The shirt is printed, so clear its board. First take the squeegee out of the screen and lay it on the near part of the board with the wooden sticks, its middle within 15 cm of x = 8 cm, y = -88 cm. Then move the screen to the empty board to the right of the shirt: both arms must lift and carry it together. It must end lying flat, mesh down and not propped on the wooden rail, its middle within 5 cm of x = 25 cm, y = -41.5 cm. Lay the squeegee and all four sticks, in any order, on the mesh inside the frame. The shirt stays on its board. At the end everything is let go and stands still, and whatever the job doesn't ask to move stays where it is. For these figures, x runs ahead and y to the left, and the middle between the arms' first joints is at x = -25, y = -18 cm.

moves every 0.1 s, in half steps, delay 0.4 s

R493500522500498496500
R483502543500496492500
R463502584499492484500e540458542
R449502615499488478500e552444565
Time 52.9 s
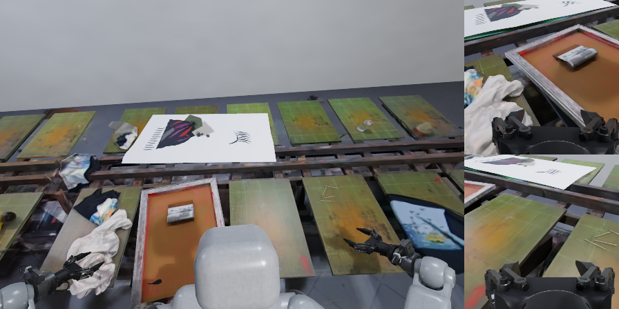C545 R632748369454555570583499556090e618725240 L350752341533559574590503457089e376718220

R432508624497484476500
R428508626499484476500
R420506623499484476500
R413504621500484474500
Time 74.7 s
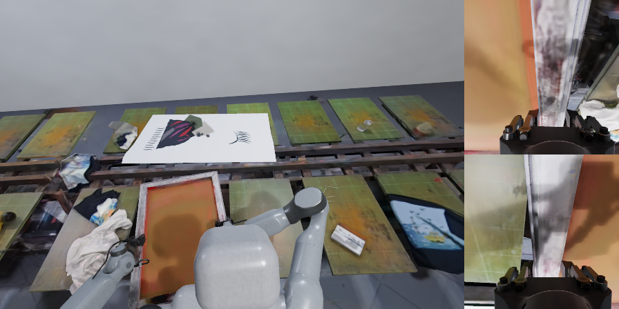C545 R481774402485572568402501478040e577681364 L376774380487573567402500481041e359700246

R640504508498508500490 L637506526498508498490
R640504508498508500490 L635506526498508500490
R640504506498508502490 L637506526498510500490
R638504506498508502490 L635506526498510500490
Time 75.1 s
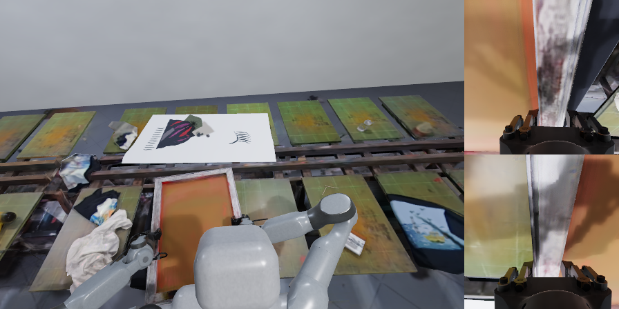C545 R500771404487572568402501480041e595677354 L394771386488572568401500483041e355699262

R638502506498510502490 L633504526500510500490
R636502506498510502490 L633504528500510498490
R636502508500510504490 L633504528498508498490
R636504508500510504490 L632502530498508500490e598490634
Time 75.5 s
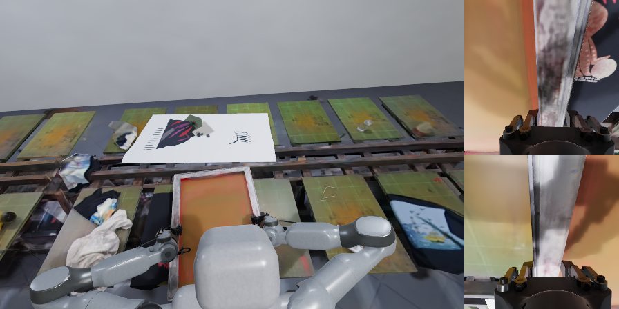C545 R529771407490572569401502483041e620681329 L422771392491572568401500486041e358697298

R636504508498512506490 L632502530500508500490e607484623
R632502508500512506490 L630500532502508500490
R622500509500510506490 L620500529500508500490
R614502507500510506490 L615502525500508500490e606476571
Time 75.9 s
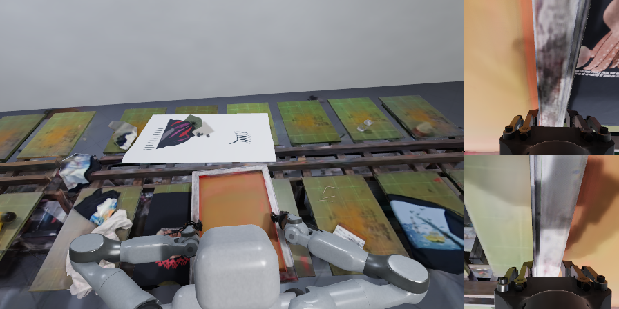C545 R554771409492572569401504485041e633695300 L447771398494573568401501490041e372697326

R594506506500508504490 L593508520e595466556
R576512503500508504490e498498468 L575510519
R548528499500504504490e501480484 L547526511
R530544496 L532540506498504500490e543492519
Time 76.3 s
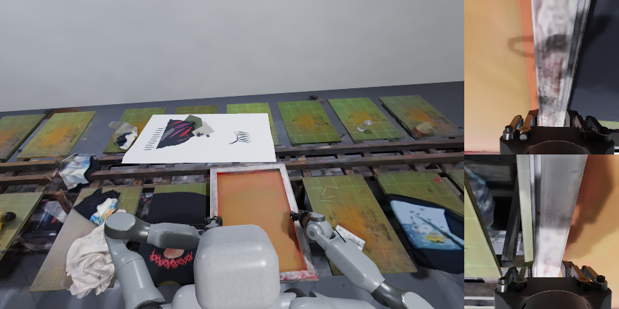C545 R579771412495573569401503489041e634709280 L472771404496573569400501494041e392695346

R513564491 L514560501e533496514
R502574492 L502566500
R498570492 L498564498
R499564490e505476522 L500560496
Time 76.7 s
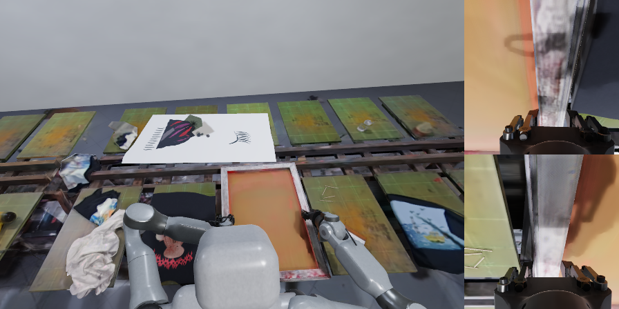C545 R592773413496571570400502492040e633710274 L485773407498572569400501496041e407693354

R500546492e505480520 L500542498
R498536492 L500534498
R498528494 L500524500
R498526494 L500524500
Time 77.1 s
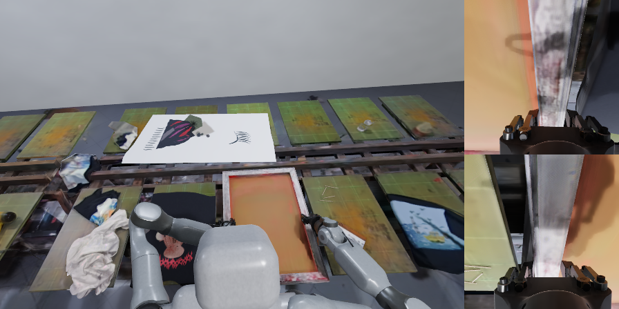C545 R593784413496571570400502493040e634708276 L486784407499572569400502497041e411694356

R500520492 L500516498
R500516492 L502510498
R500512492 L502508498
R500512492 L502508498
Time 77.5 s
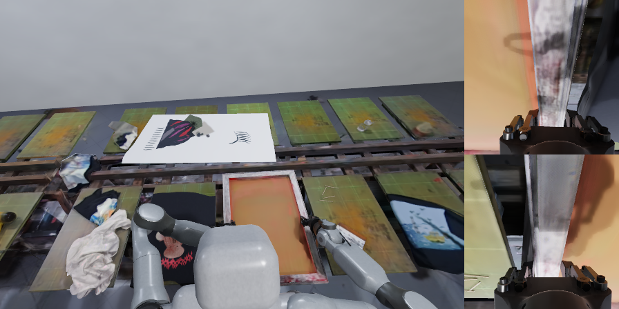C545 R593789413496571570400502493040e634705279 L486789407499572569400501497041e412697356

R500512492 L502506498
R500512492 L502506498
R500510492 L502508498
R500508494 L500506498
R500508494 L500506498
R500506494498502500514 L500506498500500500514
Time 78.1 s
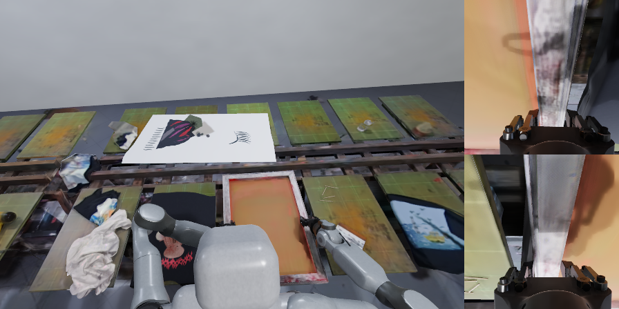C545 R593790413496571570400501493040e634705279 L486790407499572569400501497041e412698356

R500506494498502500512 L500506498500500500512
R498502496498500500522 L500504498498500502522
R504500498498500500515 L500506492496500502515
R506488500500502500509 L500492496498500500509
R508474502 L498480496
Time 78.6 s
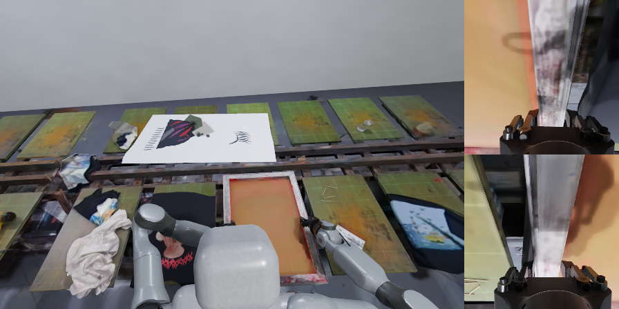C545 R593791413496572569400501493045e634705279 L486790408499572570400502497045e412698357

R506442502 L496448496
R506414504 L494424498
R506434508 L498444500
R506470508 L498482498e500478498
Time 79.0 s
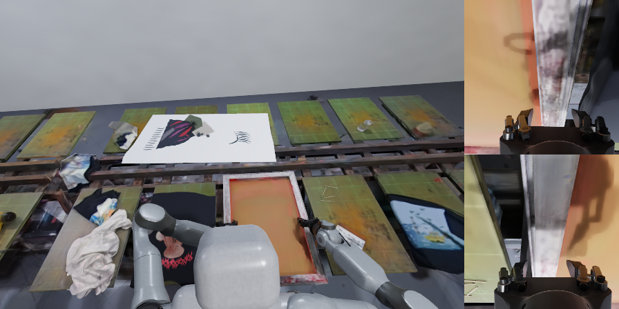C545 R592790412495573568400501492063e634705278 L487789408499572569400502497063e412697357

R506498500 L492506494e504490500
R506498500 L496504496
R506498500 L498506494
R504498502 L498506494
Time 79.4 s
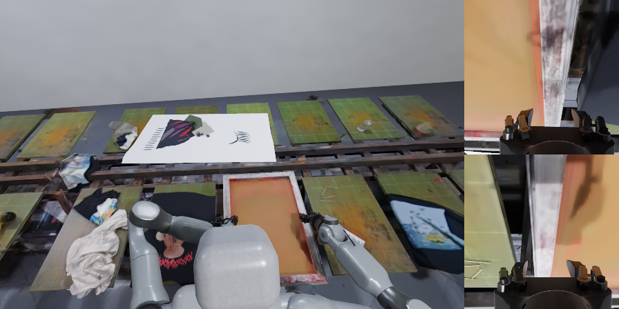C545 R592779412496572569400501492063e634707275 L487778408499572569400502497063e410691356

L498506496
L498504498
L500502498
hold
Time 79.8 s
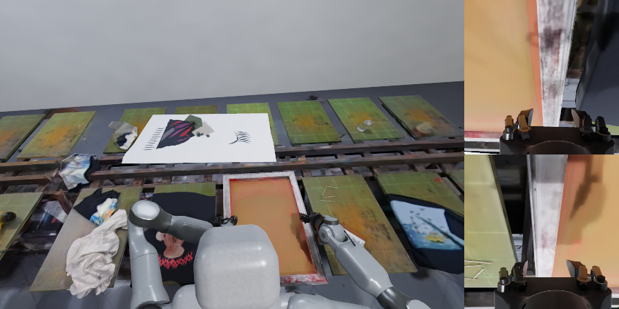C545 R593779412496572569400501493063e634708275 L486778408499572569400502497063e410690356

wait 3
R511496509498510502500 L480494495
R523492517496520502500 L463490490
R542488539496538504495 L423478483
R557490556494552506495 L397470476e411446447
R562492564492556504487 L384466471e398438430
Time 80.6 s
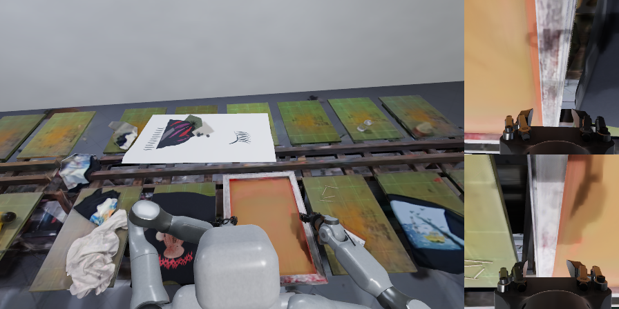C545 R594779413497573569400501495063e634707276 L486778407499573569400501497063e409689355

R562494566492558504490 L384464471
R562496566492558504485 L384466469
R564498566490556501490 L384464469
R566500564490558501485 L386464467
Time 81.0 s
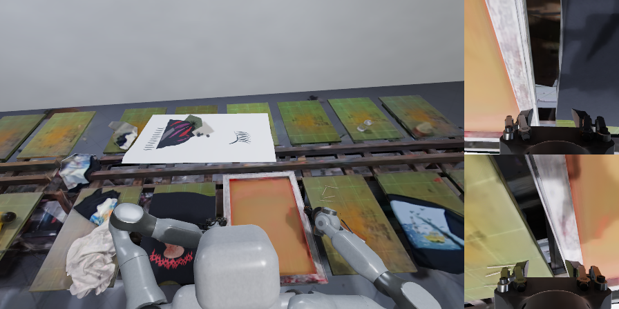C545 R605778421515576563404497527058e634702289 L470774403499573569400501497063e396683347

R566498566492558502490 L384464469
R560508564492558504485 L386466469
R557518560492560504490 L386466471
R551540553492552502493 L401470476
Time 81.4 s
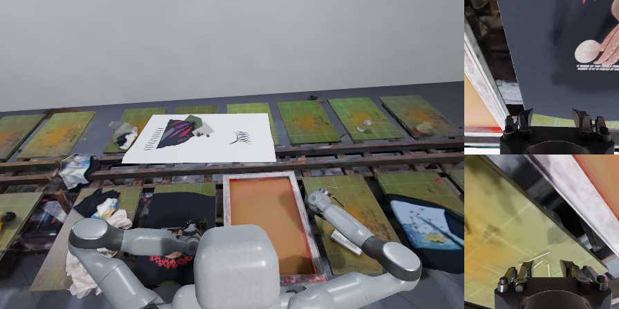C545 R620777433536581546425496566041e628690314 L446768397499573569400501497063e374677325

R545558549494542500500 L415474479
R532556530494528500500 L445480487
R517542517496518500500 L464486494
R506522506498508500500 L484490499
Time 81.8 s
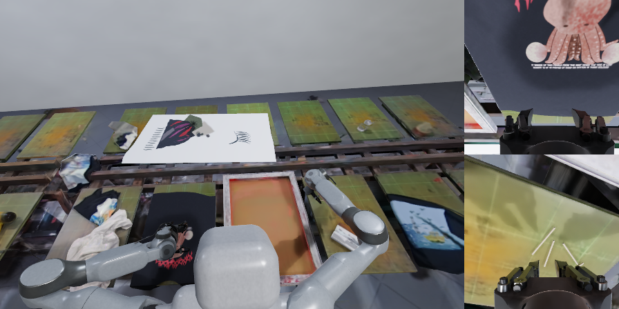C545 R633779443547585525456498590026e617685336 L426762391499573568400500498063e358680295

R500510502 L494494502
R500504498 L498496504
R500504498 L498496502
R500504498 L498496502
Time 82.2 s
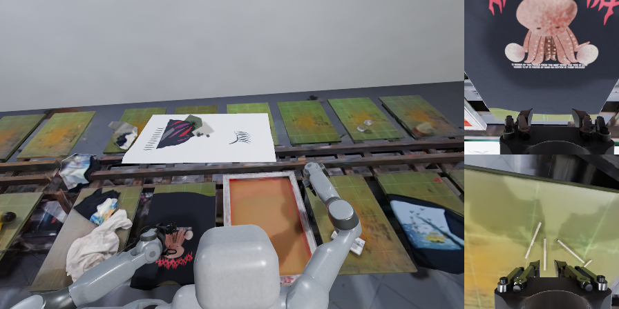C545 R640788450550586511477501597024e602692351 L413759388499573568400501497063e354693273

R500504498 L498496502
L498498502
hold
hold
hold
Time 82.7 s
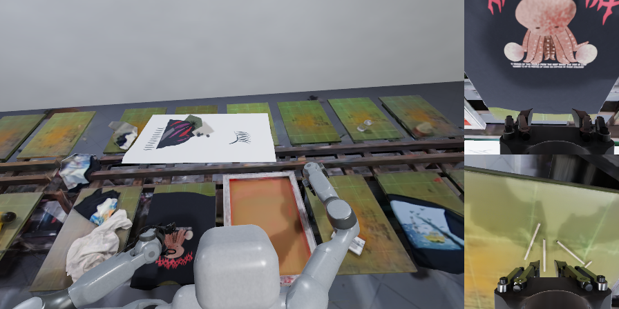C545 R640789450550586511478501597024e601693352 L413759388499573568400501497063e354693272

R516514499
R532526500
R526526498
R510518499
R498514502
R498512502
R498512502
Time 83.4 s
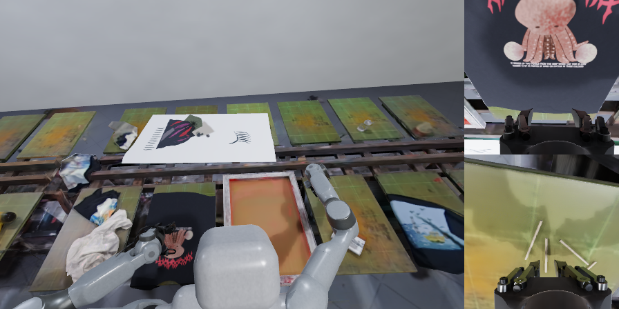C545 R644792450550586511477501597024e601695352 L413758388499573569400501497063e354694272

R498512502
R498510500
R498510498
R496510498
